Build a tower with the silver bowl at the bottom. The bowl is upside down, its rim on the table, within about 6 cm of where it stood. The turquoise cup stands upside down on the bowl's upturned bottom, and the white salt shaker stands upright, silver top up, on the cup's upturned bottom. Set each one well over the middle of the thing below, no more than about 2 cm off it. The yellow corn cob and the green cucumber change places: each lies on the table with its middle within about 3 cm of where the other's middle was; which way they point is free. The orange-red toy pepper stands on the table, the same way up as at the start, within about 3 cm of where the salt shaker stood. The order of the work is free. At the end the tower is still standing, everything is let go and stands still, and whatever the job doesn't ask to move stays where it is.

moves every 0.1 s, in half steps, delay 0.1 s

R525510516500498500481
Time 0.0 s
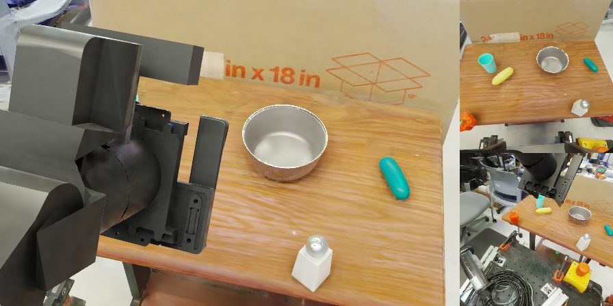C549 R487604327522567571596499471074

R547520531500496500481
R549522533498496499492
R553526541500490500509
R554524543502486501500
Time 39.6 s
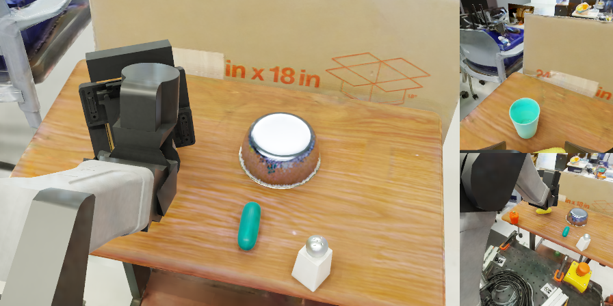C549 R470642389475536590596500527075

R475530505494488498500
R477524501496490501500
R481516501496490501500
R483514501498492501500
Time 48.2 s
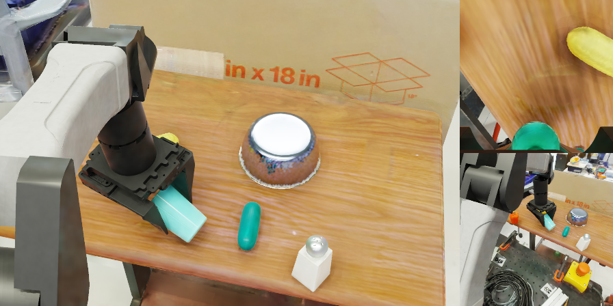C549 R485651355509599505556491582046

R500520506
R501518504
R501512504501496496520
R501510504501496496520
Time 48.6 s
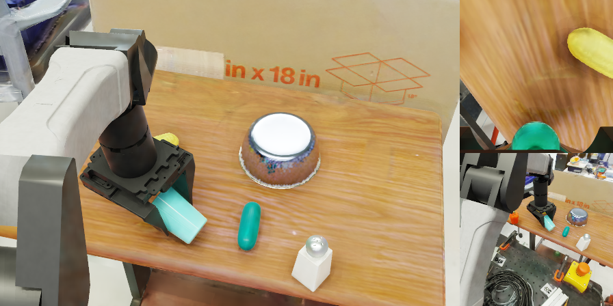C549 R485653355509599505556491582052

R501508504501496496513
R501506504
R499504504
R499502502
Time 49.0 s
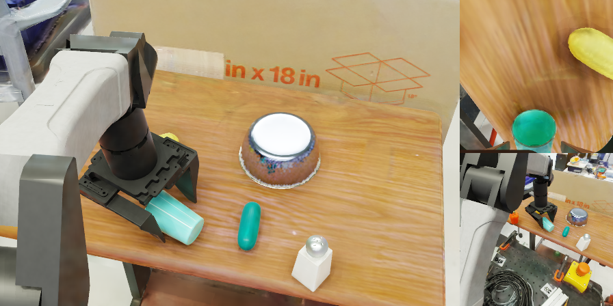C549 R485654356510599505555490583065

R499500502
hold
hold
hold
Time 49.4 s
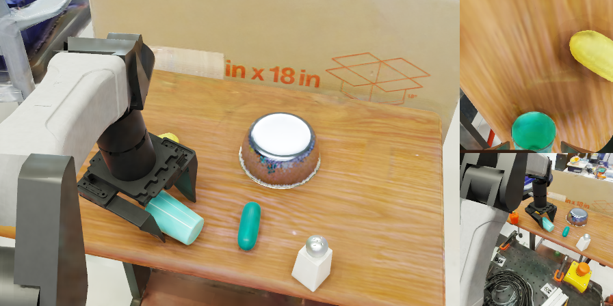C549 R485654356511599506555489583065

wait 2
R499472483499500510500
R500446466498500520500
R498420451498498529500
R499396441499498533500
R499410454500514527500
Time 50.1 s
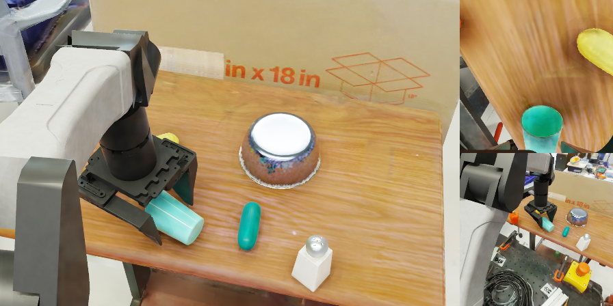C549 R485648352502600504554495584065

R492436471501526519500
R489462486498538514500
R486472492497544512500
R490480493495578511500
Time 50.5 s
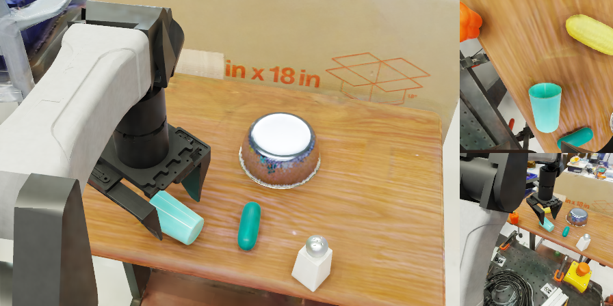C549 R486640349497600506565498576065

R492494491492610512500
R491502487487634515500
R494502484487648517500
R494498486487654517500
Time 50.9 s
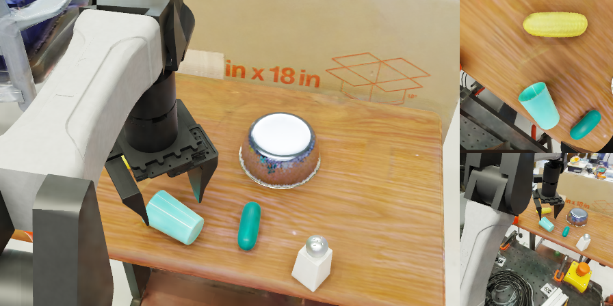C549 R486640349496600506595502532065

R489494486487656515500
R486494492487656515500
R484494497489656516500
R487496500489656516500
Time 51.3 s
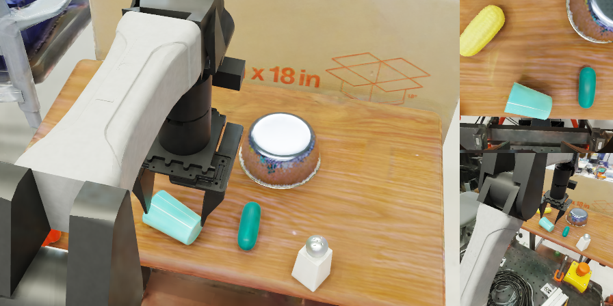C549 R486640347495600505591507460065

R489496501489658516500
R491484508495658511500
R495468517500658506500
R497460524503658503500
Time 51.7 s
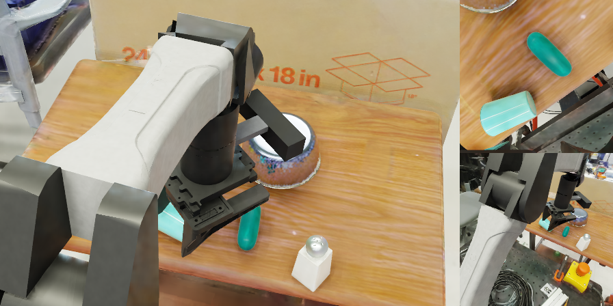C549 R483644343492600498539501408065

R500464527503658503500
R503470526503648505500
R507476525503638505500
R512480537505598504500
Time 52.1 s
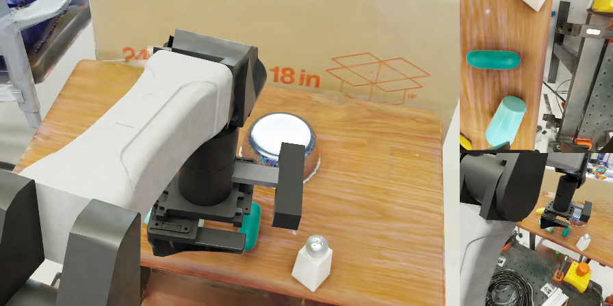C549 R481643344493600500471498404065

R515480546508562502500
R515482548510534501500
R514486544510520501500
R510496536505512504500
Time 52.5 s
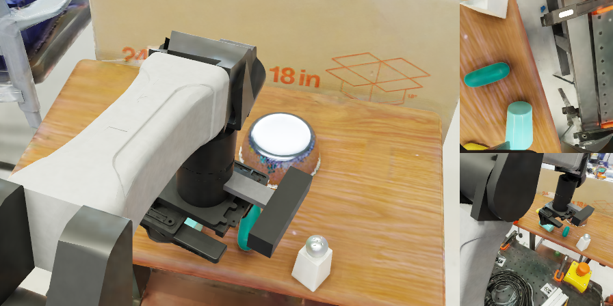C549 R483641349494600504450501414065

R508502529503510503500
R508500528503508503500
R508496523501506504500
R506494521503504503500
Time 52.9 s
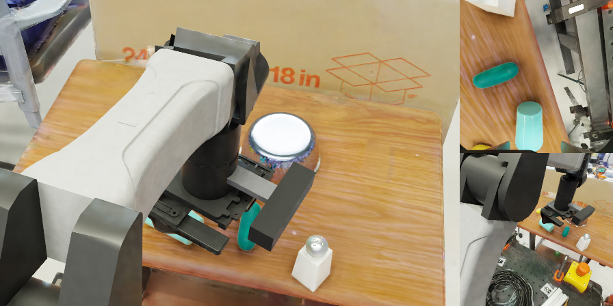C549 R484642352494600505448501415065

R502494513501504504500
R499494504499504504500
R499494504499504504500
R499494504501504504500
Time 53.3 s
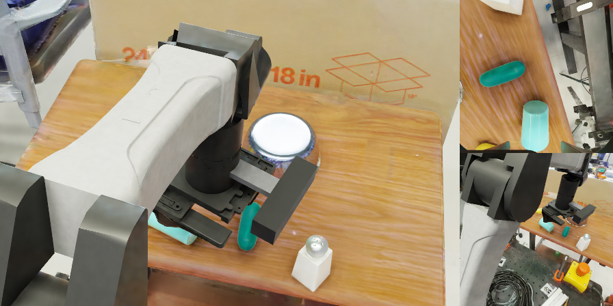C549 R485642353495600505448502415065

R499494504501504504500
R499494502
R499496502
hold
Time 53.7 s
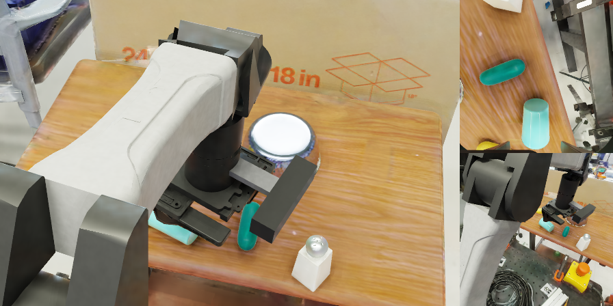C549 R484641354493600506447501415065

hold
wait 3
R499524502
R497550503
R494568505
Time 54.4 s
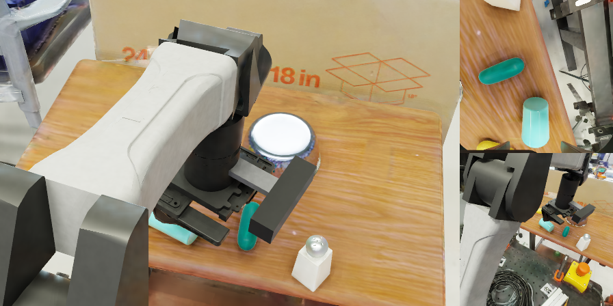C549 R484643354493600506446501416065

R494578505
R497562512502502499500
R497548516
R497530516507500498500
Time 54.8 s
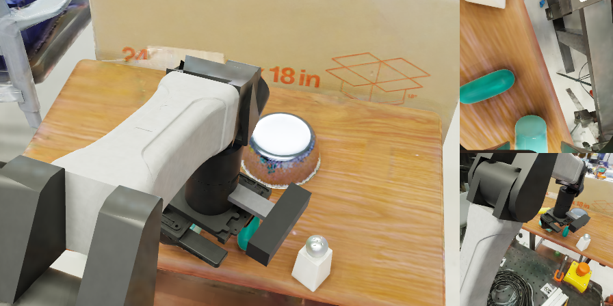C549 R484653353492600503445498416065

R494522513
R493518508
R493516504
R493514502500498500495
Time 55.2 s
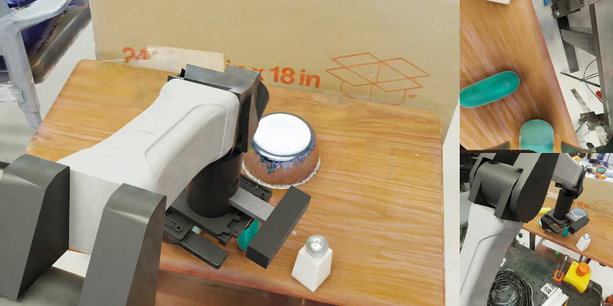C549 R484654355492600506445501417065

R492514500500498500495
R492512500500498500491
R492510500500498500491
R494508500500498500495
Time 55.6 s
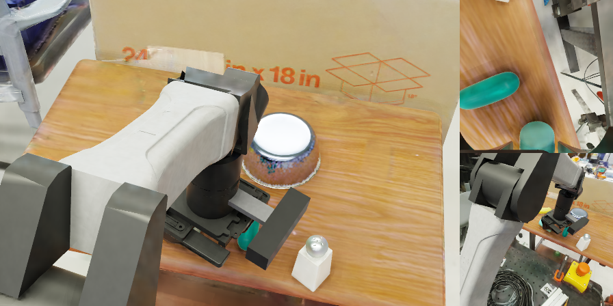C549 R484656354492600505445500416045

R496504501500500500491
R500502500500500500491
R500502500500500500491
R501502498500500500491
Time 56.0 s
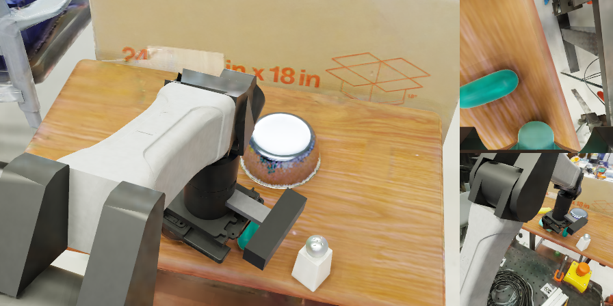C549 R483656355492600506445501416042

R501502498500500500495
R499502498500500500491
R499502498500500500495
R499502498500500500495
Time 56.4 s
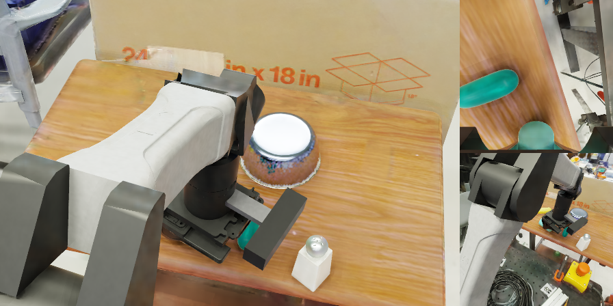C549 R483656355492600506445501416041

R501486498498500499495
R501472496498500499505
R501446496
R501418496
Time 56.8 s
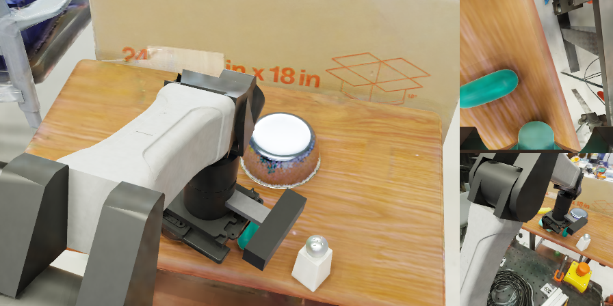C549 R483655354492600505445499416041

R503422503
R504440501
R500462494
R500468494
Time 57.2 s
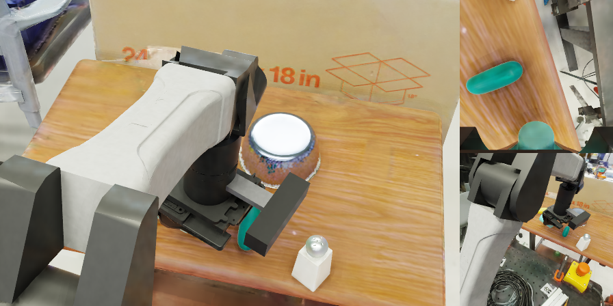C549 R483650355492600504445499416041

R502468499
R502468501
R503468503
R505472506505500497500
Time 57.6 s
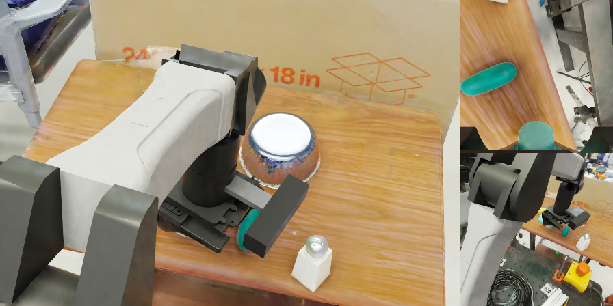C549 R483649354491600503445498416041

R505478506
R503486503
R502496501
hold
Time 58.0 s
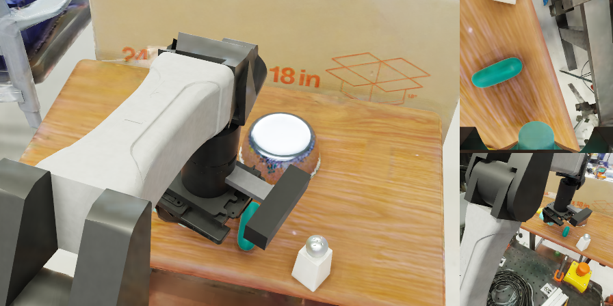C549 R483645355492600505445500416041

R502504499
R502504501
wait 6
R511500505501494490500
R522498511500488479500
R535494517498480466500
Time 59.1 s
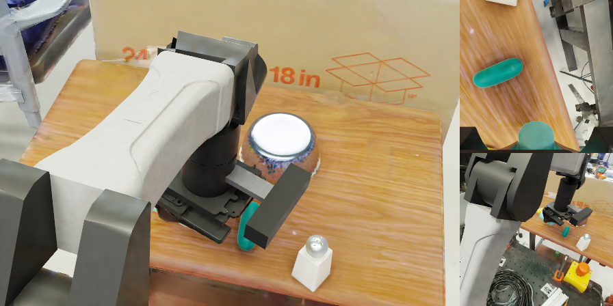C549 R485644355495600506446503416041

R540496520496474459500
R540504518490472455500
R543516511485472454500
R545518509481472453500
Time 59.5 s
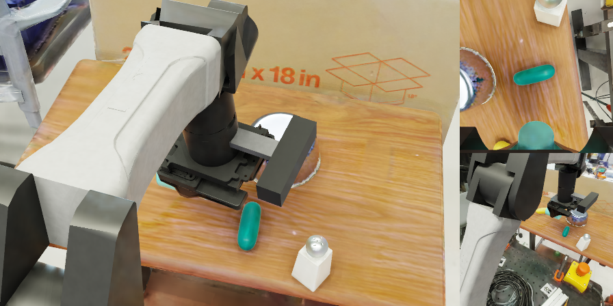C549 R491639361516598510459516410041

R547514510481472453500
R550508515481472451500
R548506514482472449500
R547504518480474448500
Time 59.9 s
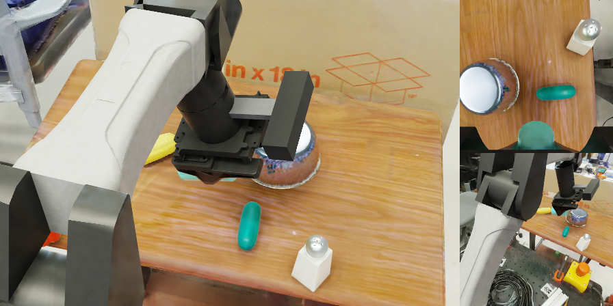C549 R498637365538592510475521405041

R546504520480474448500
R546502528482476449500
R546500528481476446500
R547496537483478445500
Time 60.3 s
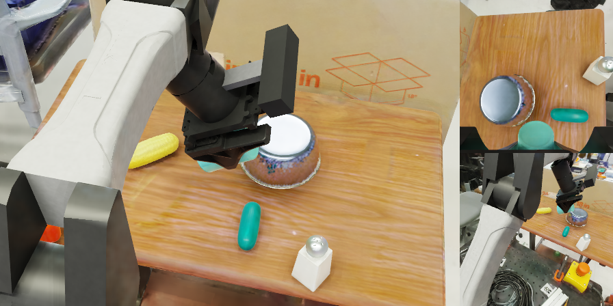C549 R504634369558580510492519402041

R546492543485480445500
R543490546486480444500
R542490548486482444500
R539490551484484443500
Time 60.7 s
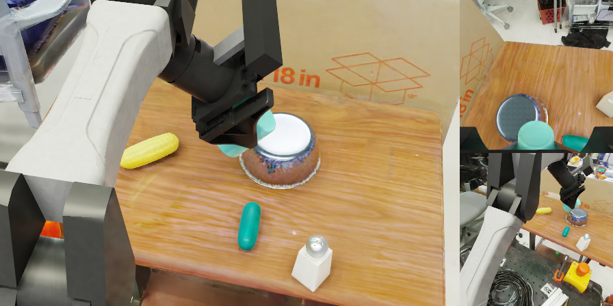C549 R510630375576563514506514401041

R537492559486486442500
R534492562486488442500
R532490562486490442500
R527494558487494444500
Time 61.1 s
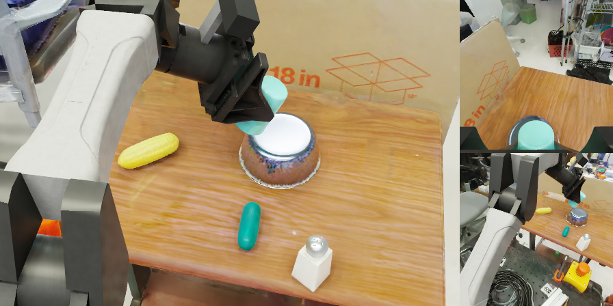C549 R515625383589541518517506402041

R524504551488496448500
R519510541490498455500
R515508534494498463500
R512494522503498470500
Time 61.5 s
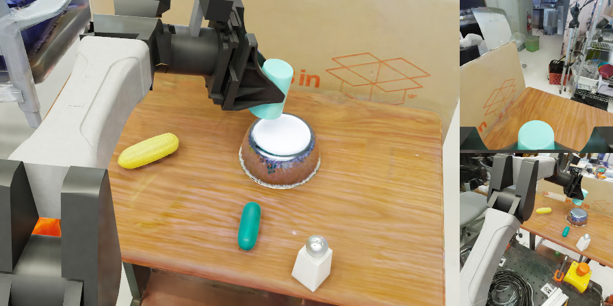C549 R518628389596523519520494402041

R512480516512496472500
R512478503516492475500
R513464498521488479500
R517458492529486481500
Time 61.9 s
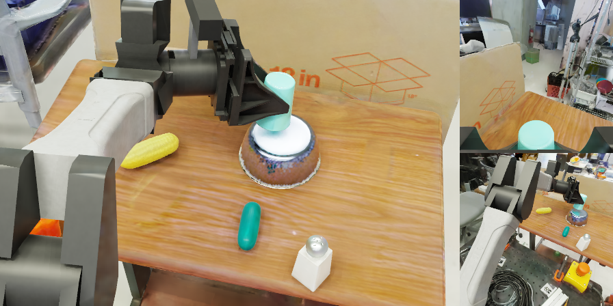C549 R520633388597513521523489403041

R521458494530484484500
R518464497527486487500
R516476501522490490500
R510484503516492494500
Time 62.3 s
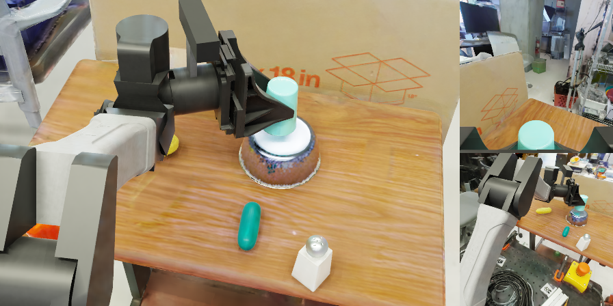C549 R522632387596505528528496404041

R503492503512494495500
R501502502507494496500
R500510500505496497500
R501518498
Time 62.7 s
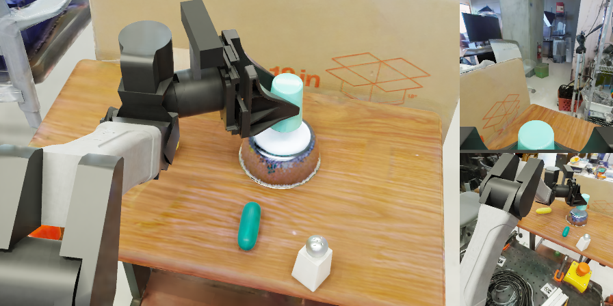C549 R522630387596502529529500404041

R501522496
R501522496
R501522498
R501522498
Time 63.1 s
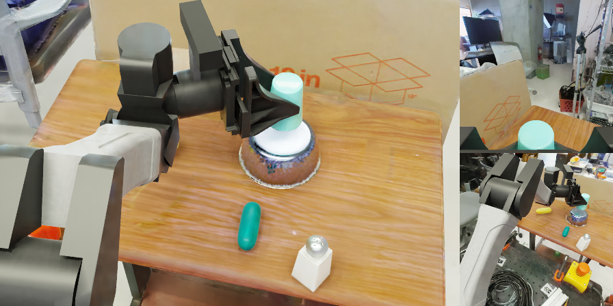C549 R522630387596501529529502404041

R501522498
R501522498
R501520498
R500516500
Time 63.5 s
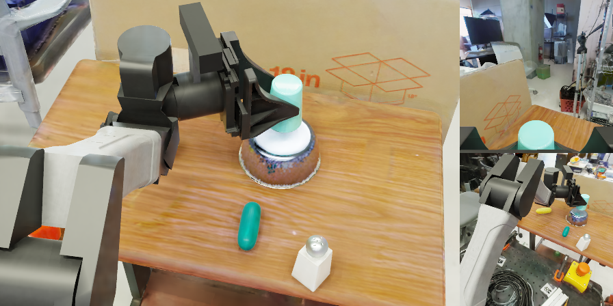C549 R522631387595501530530501405041

R500512500
R500512500
R501512498
R501512498
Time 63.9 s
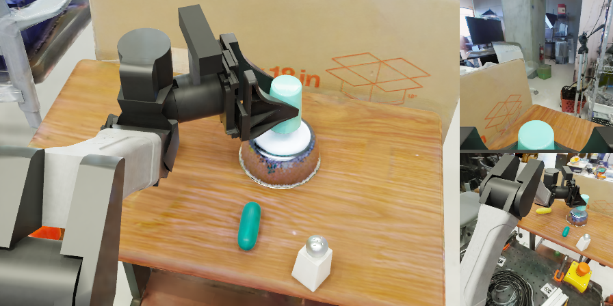C549 R522631387595501530530502405041

R501508498
R500504500
hold
hold
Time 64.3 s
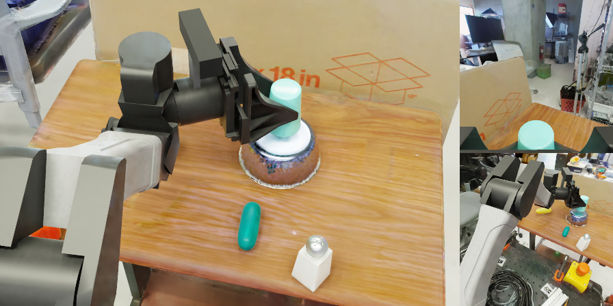C549 R522633387595501530530501405041

hold
R500506500
R500512500
R502514501
R500514500
R500510500
R500506500
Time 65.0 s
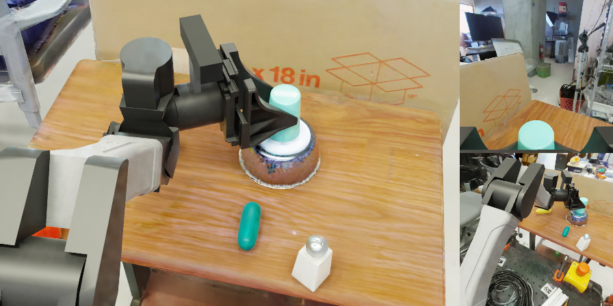C549 R522636387595502530530499405041

R500504500
R501504498
hold
hold
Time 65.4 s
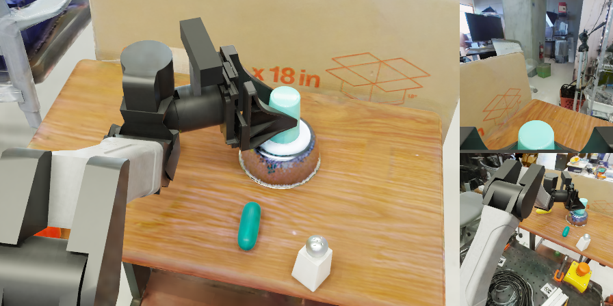C549 R522636387595502530530500405041

hold
hold
hold
R500502500502500501534
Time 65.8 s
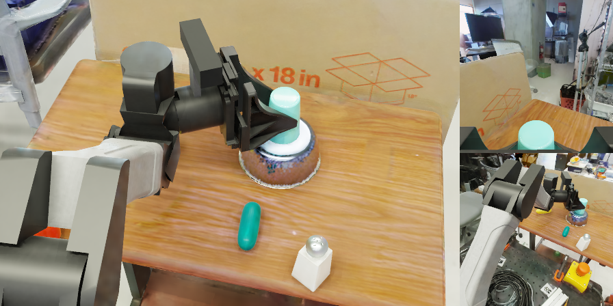C549 R522636387595501530530500405041

R502500501500500500534
R502502501500500500524
hold
hold
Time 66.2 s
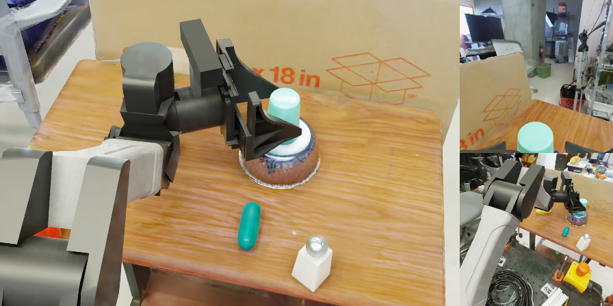C549 R522636387595501530530501405075

hold
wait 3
R471498491
R442498483
R440496478
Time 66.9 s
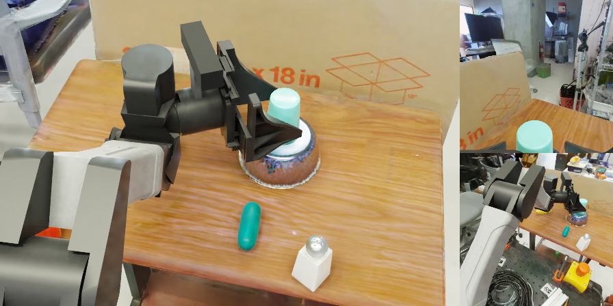C549 R521639385595502530530499405074

R420480482503498503500
R410458488509498505500
R408448485510498507500
R405452489507496512495
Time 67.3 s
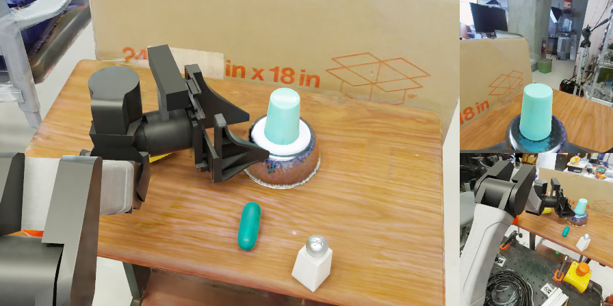C549 R508643383594505533534496406074

R407466489501494519495
R436476489499496516491
R441488487494496519491
R441492489491496522491
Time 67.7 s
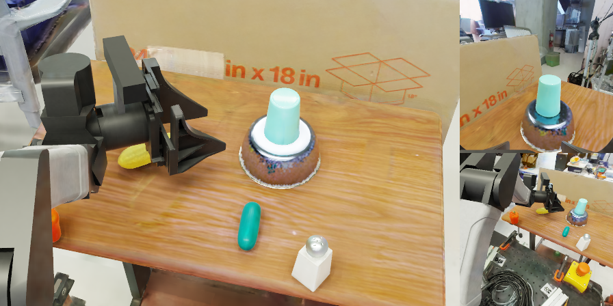C549 R496643383592513538538498408055

R428490491490492526500
R412480495491488531500
R398476493491488537500
R401478489489490538500
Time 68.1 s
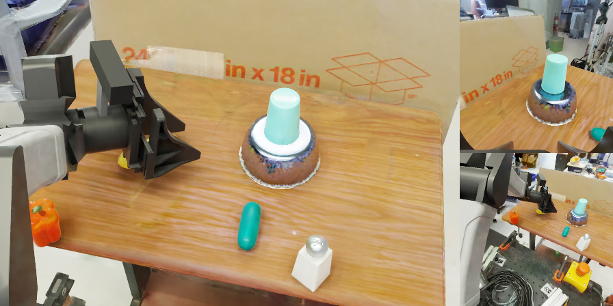C549 R485647383588527540542497410056

R427476485491494531500
R438488475490496528500
R448498472486498525500
R447494476487498523500
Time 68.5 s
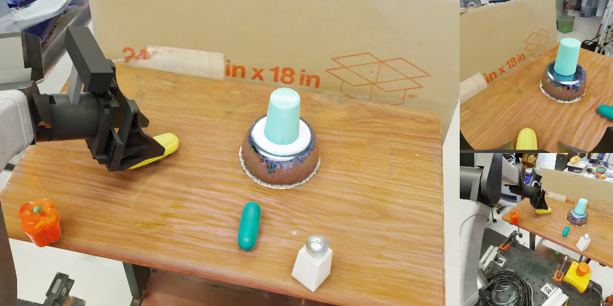C549 R475646382582541541545499411056

R446488486491498522500
R450500485490496518500
R463510483490498514500
R472516483488498511500
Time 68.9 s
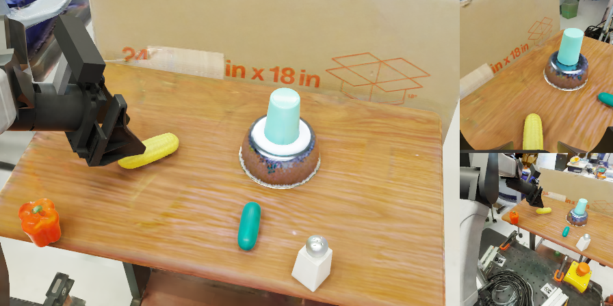C549 R469644381577549541546502411056

R476514491490498512500
R474508496492498512500
R473506498494498513500
R475504499494498513500
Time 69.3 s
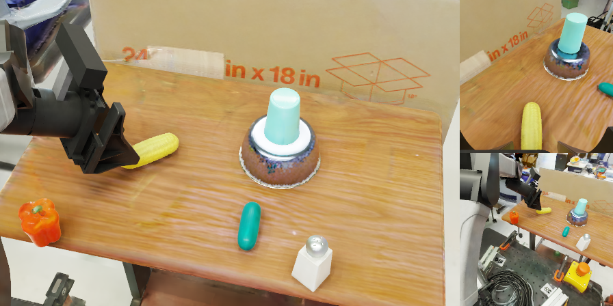C549 R467648381575554539546500411056

R478502496495498511500
R483498495496498507500
R487494496
R488492497
